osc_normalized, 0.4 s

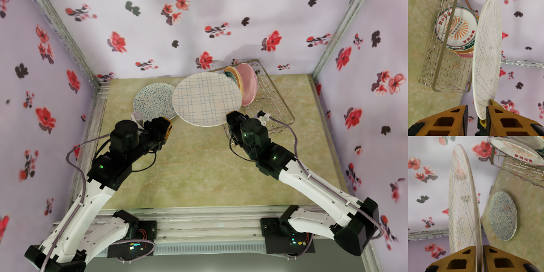R 329 -83 300, 89 33 -33, -26 -23 -94, 4. L 281 122 330, 74 -56 -36, 27 -25 93, 16. Camera -109 6 982, 47 0 -88, -2 -100 -2

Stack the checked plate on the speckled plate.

[0.005, 0.004, -0.004, -0.002, -0.008, 0.007, 1.00, 0.000, 0.000, 0.000, 0.000, 0.000, 0.000, 0.65]
